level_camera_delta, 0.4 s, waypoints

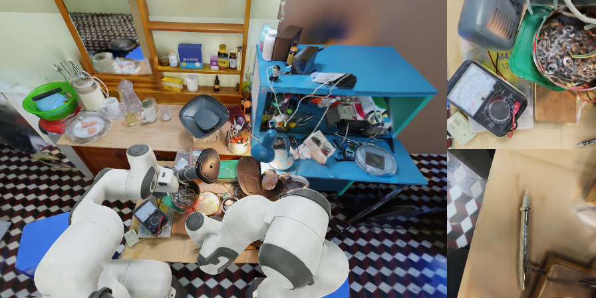R -60 1043 301, 10 99 3, -28 0 96, 30. L -272 842 444, -1 100 -2, 100 1 -3, 78. Camera 1149, 1 78 63, 100 -2 0

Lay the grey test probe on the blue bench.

R487555498499503500501
